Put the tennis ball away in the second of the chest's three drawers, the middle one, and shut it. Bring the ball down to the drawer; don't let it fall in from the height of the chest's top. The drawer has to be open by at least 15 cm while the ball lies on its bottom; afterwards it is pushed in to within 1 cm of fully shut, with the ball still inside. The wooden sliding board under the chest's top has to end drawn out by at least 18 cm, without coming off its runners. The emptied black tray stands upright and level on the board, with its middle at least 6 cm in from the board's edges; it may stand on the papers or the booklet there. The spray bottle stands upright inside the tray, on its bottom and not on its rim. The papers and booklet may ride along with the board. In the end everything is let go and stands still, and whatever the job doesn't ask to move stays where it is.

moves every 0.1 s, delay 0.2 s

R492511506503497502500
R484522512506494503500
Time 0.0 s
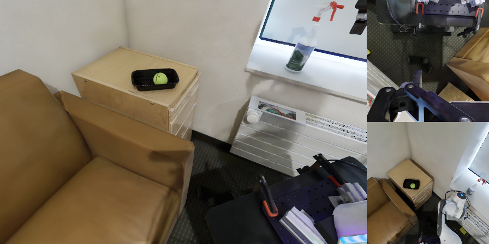C545 R605534357491595470408481467088e615443260

R476533518509492504500
R479527514507493504500
R478529514507493504500
R477529517509492505500
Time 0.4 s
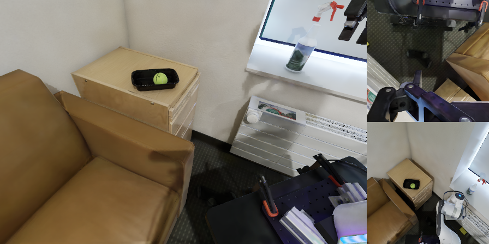C545 R602539360490596474410481461088e615443261

R474534520510491506500
R479526514508493505500
R479527515508493505500
R477529517509492505500
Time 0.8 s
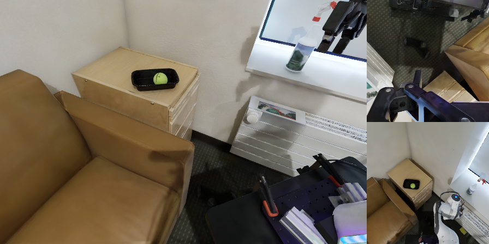C545 R595548364488597481414481453088e615442264

R474533520510491506500
R480526515507493505500
R480528515507493505500
R479529518509492505500
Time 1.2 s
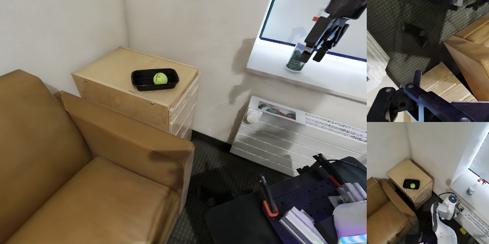C545 R589557369485598488418481445088e614442268

R475534521510491506500
R481526516508493504500
R482528516508493504500
R480530519509492505500
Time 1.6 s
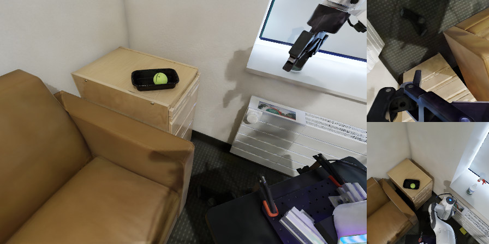C545 R582565373482598494424482438088e611441274

R477534521510491506500
R484527516508493504500
R484529517508493503500
R482530520509492503500
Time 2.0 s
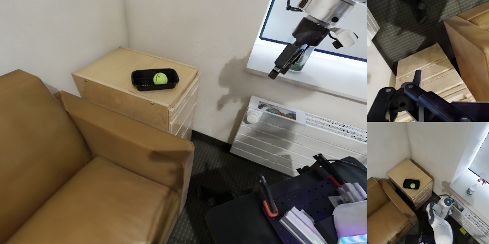C545 R575573377476597500429483431088e608442281

R478534522510491504500
R485527518508493502500
R484529521508493502500
R481530524509493502500
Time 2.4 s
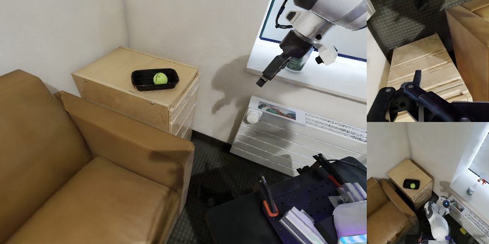C545 R569582380472596506435485425088e602443290

R476534527510493503500
R482527523508494501500
R482531522508495501500
R480533523509495502500
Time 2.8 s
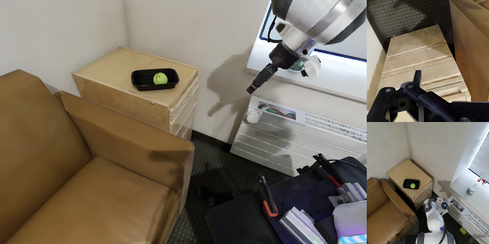C545 R563590384467594510441488420088e594446298

R477536525510495503500
R476541525509495503500
R476543526509496503500
R476544526509496503500
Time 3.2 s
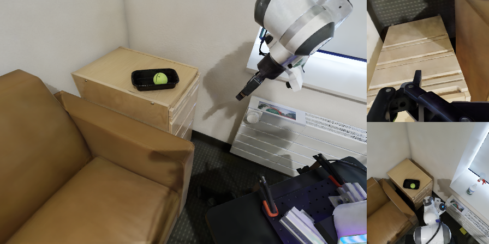C545 R556599387463591515445492417088e586451307

R476545525509497503500
R475545524508498503500
R474545522508498504500
R472545521508499504500
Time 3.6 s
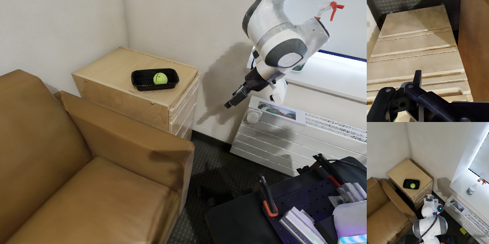C545 R549611390458589521448495415088e579459317

R472545520507500505500
R472545518507500504500
R472546516506501504500
R472546515506502504500e462545513
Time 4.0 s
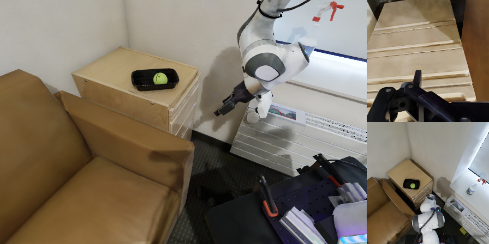C545 R541623393454585526448498414088e573469325

R473546515506502503500e457547507
R481534513505501501500
R480534512505501501500
R479535513505502502500
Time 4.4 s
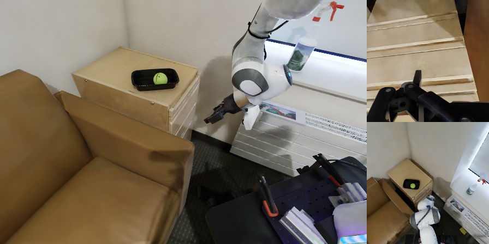C545 R533636394450581530446498416088e565480329

R478539515506503504500e462546495
R485531513505502503500e463539490
R484535511505502502500
R478537509504503502500
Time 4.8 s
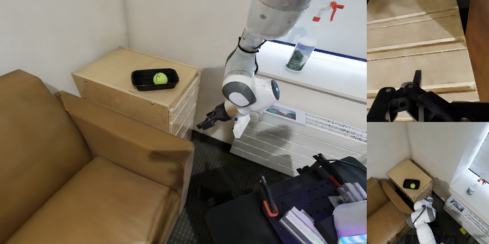C545 R527645395447578534444498417088e556489329

R475538510504504503500e468549488
R481532511503503503500e472543487
R485530511503503502500
R486526510503503502500
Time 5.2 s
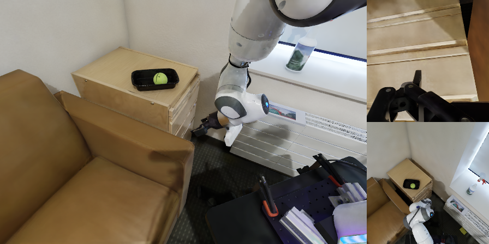C545 R521654396446575537443499418088e548500326

R487523511503503502500
R489519511502502502500e485530489
R491516511502502502500e486528488
R492514509
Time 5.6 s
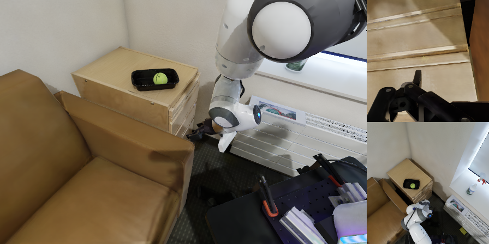C545 R517662396445574540441500419088e542509323

R491512507
R492511506501502501500
R493510508502502502500
R495510508502502502500e494518493
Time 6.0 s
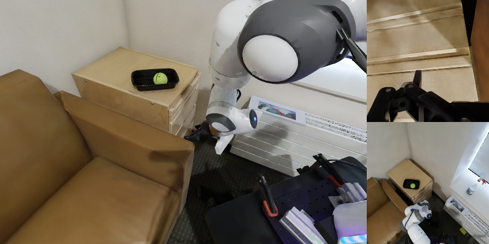C545 R515666397445573541441500420088e539515321

R496508507e494515494
R497506506
R497503505
R498501506
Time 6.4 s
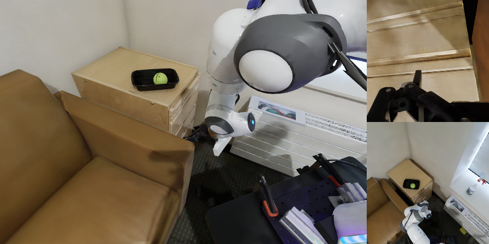C545 R514668397444571542440500420088e538518320

R499500506
R499500505
R499501503
hold
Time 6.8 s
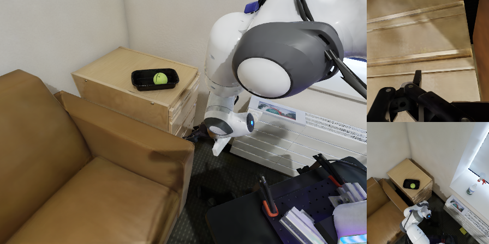C545 R513668398444571543439500420088e538519319

hold
hold
hold
hold
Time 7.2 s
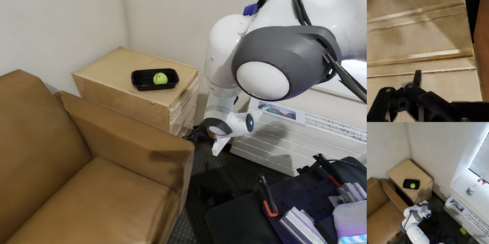C545 R513668399444571543439500421088e538520319

hold
R493508502
R486518505
R479527506
R476534507
R475536507
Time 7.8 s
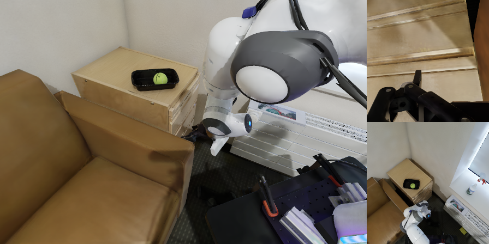C545 R511670400443570543439500420088e538522319

R476534508
R483526508
R485520509
R487515510
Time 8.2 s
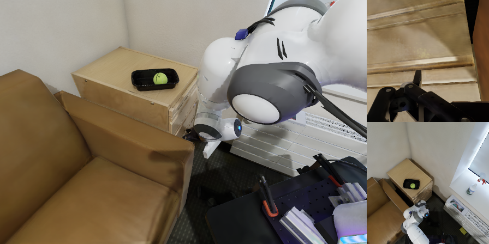C545 R504678401443570543440500420088e538531319

R488512511e512515513
R491509510e513510514
R493507510
R495506510
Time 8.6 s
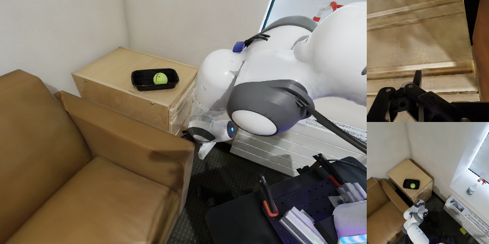C545 R499681402443570542440500420088e539537318

R495505510
R494505508
R493506507
R495505506
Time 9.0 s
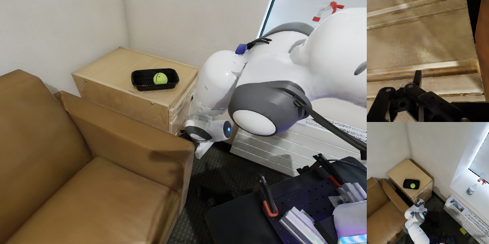C545 R497683404443570544438499421088e541540320

R497505504
R500504504e510502511
R502503503e509500511
R502502503
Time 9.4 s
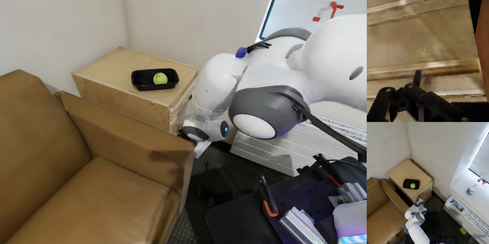C545 R495683405443570544439499421088e541541320

R503501503
R502500503
hold
hold
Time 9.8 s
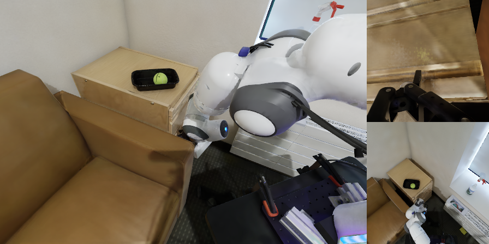C545 R495684406444570543439499421088e543542322

R499499498
R499499497
R499499498
hold
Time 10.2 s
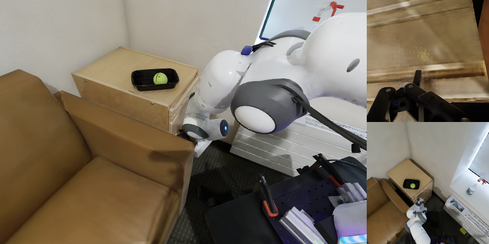C545 R495685406444571543439500421088e544542323

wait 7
R503500503
R504500507
R505500509
R507499510
R509499510
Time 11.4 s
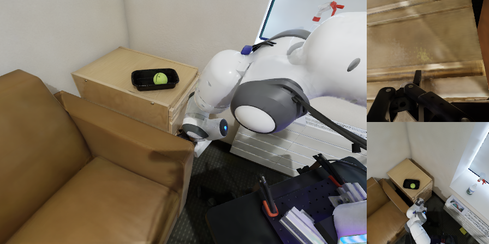C545 R495684406444571543440501420088e544542323

R507499508
R508498506
R511497504e505493508
R512497504e505492508
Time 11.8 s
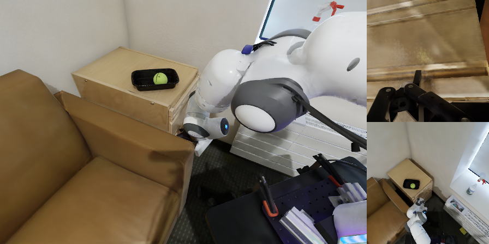C545 R496684407444571543440501420088e544542324

R512497504
R511497504
R509497505
R509497505
R508497506
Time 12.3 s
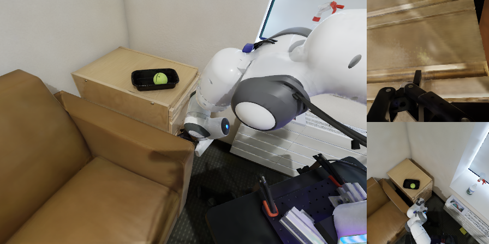C545 R497684407445572542440501420088e544541324

R508497506
R508497506
R507497506
R507497506
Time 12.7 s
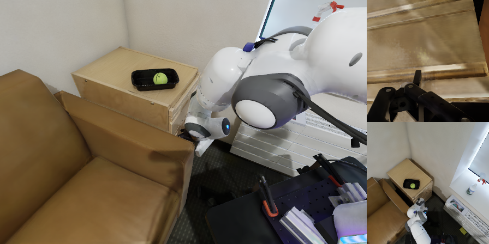C545 R497684407444571542440500420088e544541325

R506497507
R505497507
R505497507
R505497507
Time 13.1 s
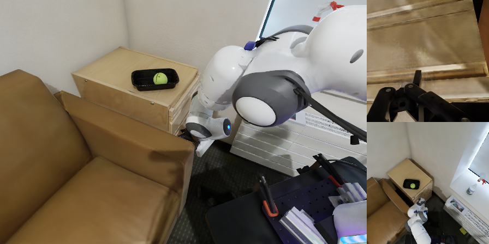C545 R498684406444571542440499420088e545540325

R505497507
R505497507
R504497507
R504497507
R509497508
R513497508
R519497507
R524497506
R528497506
R531497507
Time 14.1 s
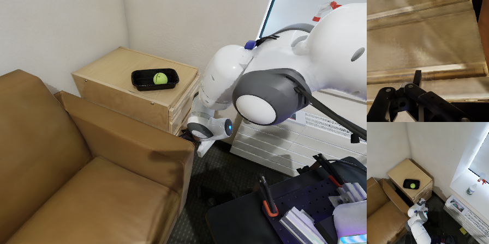C545 R499684406443571542440499420088e545539326

R533497507501503499500
R535497508501503498500
R541497505501503498500
R546497503501503498500
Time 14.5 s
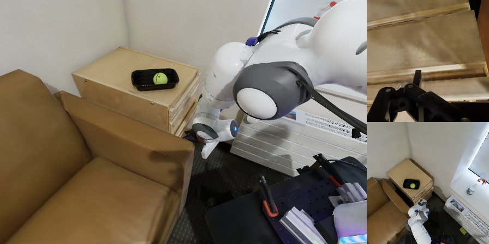C545 R504684404442571541441498419089e545537327

R551497500502503498500
R554497499502503498500e499489501
R555496499502503498500e498491500
R555496499502503498500
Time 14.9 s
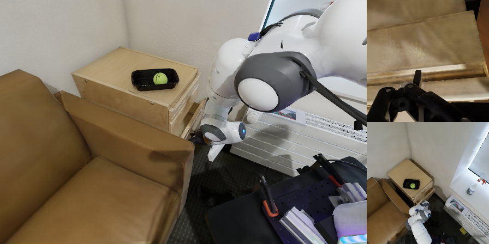C545 R512685400442571540441497419089e545534328

R554496499503503497500
R553496500503503497500
R552496500503503497500
R551496500503504497500
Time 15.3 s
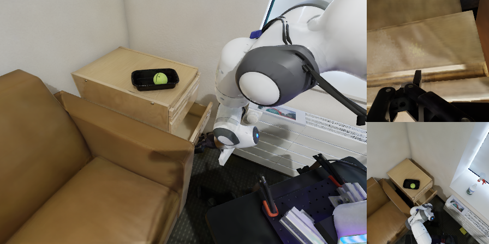C545 R523685395442571539441496419089e546531328

R551495500503504498500e498500498
R550495501504503498500e499501498
R541495491504503498500
R530495481504503498500
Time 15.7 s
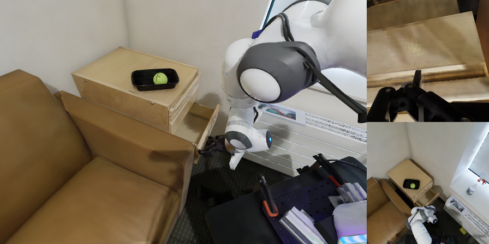C545 R533685391442572539441496420088e546530329

R518495484504503498500
R511486483504501499500
R506477483503500500500e481485480
R500458493500499497500e476466474
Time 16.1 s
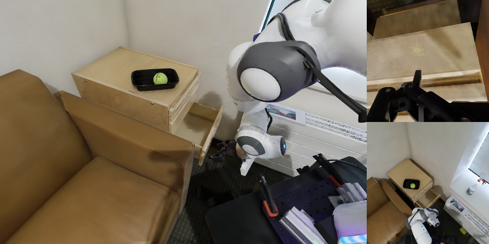C545 R546685384444572541439498421088e546528329

R496441503498498493500
R488426514495496490500
R482417518492496488500
R484436515494497491500e488442470
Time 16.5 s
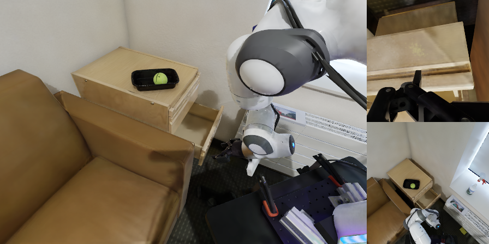C545 R549678380445573540440499420088e543523326

R488458510497500495500e492464478
R493482503
R497497500
R497502503
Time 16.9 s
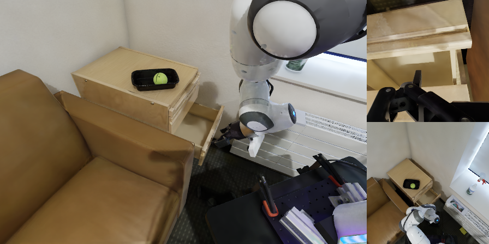C545 R545658384451580534443500418088e540504319

R494501506
R493501507
R494502507
R496503506
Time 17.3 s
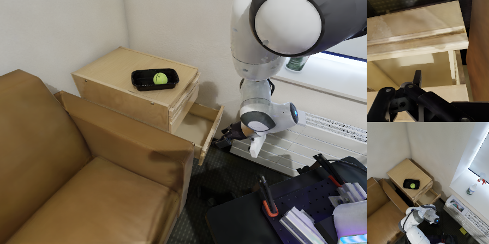C545 R545657383452581534442499418088e540502318

R499504505
R501504503
R503503502
R502502501
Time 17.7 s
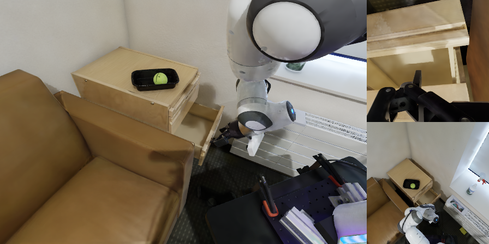C545 R544657384452581533442500418088e538503316

hold
hold
hold
hold
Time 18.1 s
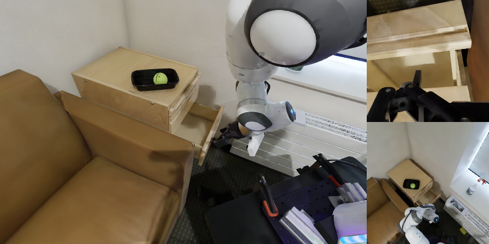C545 R544658384453582533443500418088e538504316

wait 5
R499498500
R498498499
R498498499
R488480506499499499500
R477462513497498497500
R469445520496498495500
R465434524497499494500
R464430523497499493500
R465433519497499493500
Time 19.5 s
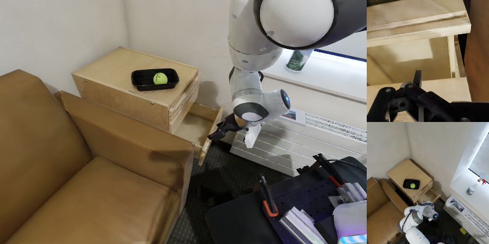C545 R540652387453583530444499417088e539499316

R466436517496499492500
R466439517496500493500
R466442518495501493500
R465444518495501493500
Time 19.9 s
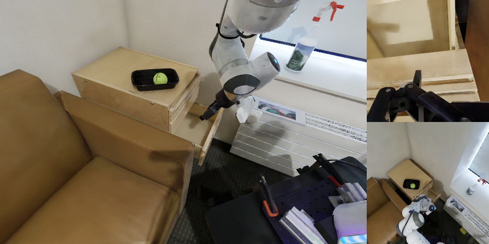C545 R528629397459587526446500416088e544483310

R463450520495504493500
R461455522495506493500
R461467521494508494500
R462477521494510494500
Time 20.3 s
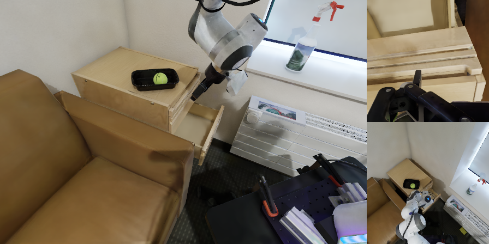C545 R517611405465591522446499416088e548475307

R466487518493509495500
R467495520493511495500e481525500
R466501523493512495500e479532505
R465504525493513495500
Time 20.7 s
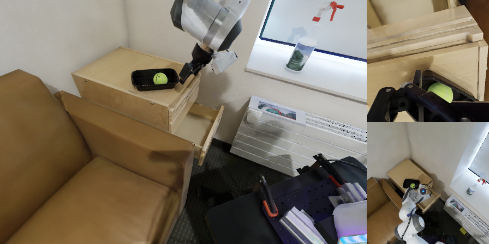C545 R506599412470593521438497421088e547475304

R462506527492514495500
R461508529492514494500
R462510528492514494500
R469513521494510495500
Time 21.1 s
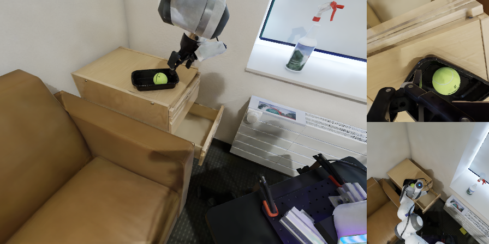C545 R498595419473594519430495429088e544480306

R473515518495509495500
R475515514495508495500
R476514511495507495500
R477513508495506496500
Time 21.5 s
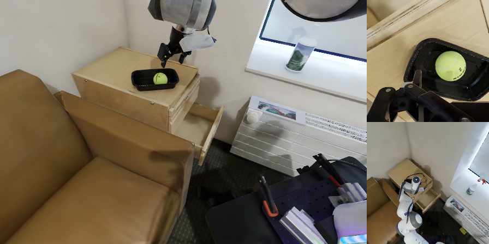C545 R490593427478596517421493439088e541489310

R480513505496504496500
R482514503496503496500
R484514501496503496500
R484514499496503496500
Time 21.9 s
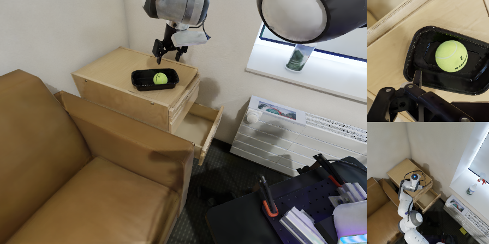C545 R486593432480597516417492445088e540495314

R485514498496503496500
R485514497496502496500
R487514495497501496500
R489515493497500496500
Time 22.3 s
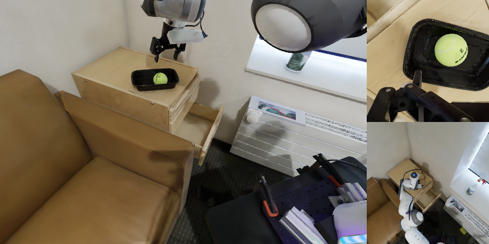C545 R483593435481597515414491449088e541499317

R491515491497499496500
R492515490497499496500
R492515489497499496500
R492515489497499496500
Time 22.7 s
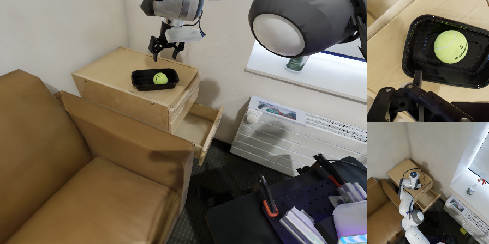C545 R482592436481597515414491450088e541501319

R493513491498500497500
R495509494
R498505497
hold
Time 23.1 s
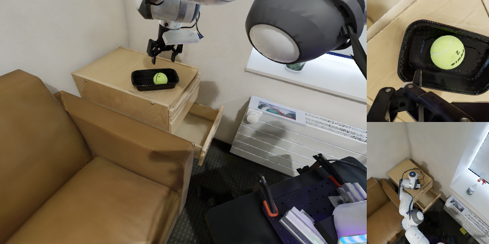C545 R480595434483598513414492450088e541503319

R501497499
R501496500
R501497499
R500498498
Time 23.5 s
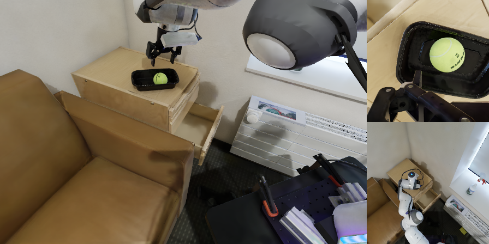C545 R480597434485598513414494450088e540505319

R499499498
R499499498
R499499498
R499499498
R499499498
R497513500
R494528502
R494531503
R493539508
R492541512
